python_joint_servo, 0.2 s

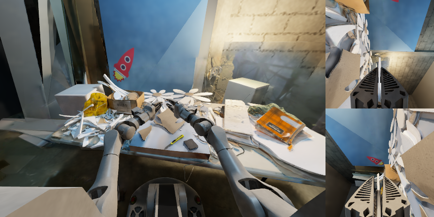R joints -69 -3 -4 -82 97 -28 -7, 501 -15 222, 85 53 -1, -1 -1 -100, 31. L joints 73 -8 -11 -87 -86 43 9, 477 37 223, 85 -53 0, 0 0 100, 8. Base. Camera -236 26 601, 86 0 -51, 0 -100 0
right.servo_j([-1.212, -0.056, -0.078, -1.423, 1.700, -0.485, -0.128])
right.gripper.move(0.031)
left.servo_j([1.277, -0.141, -0.199, -1.522, -1.498, 0.744, 0.151])
left.gripper.move(0.008)
base.move(0.000, 0.000, 0.000)

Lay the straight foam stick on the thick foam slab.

right.servo_j([-1.188, -0.038, -0.103, -1.377, 1.664, -0.454, -0.081])
right.gripper.move(0.032)
left.gripper.move(0.006)
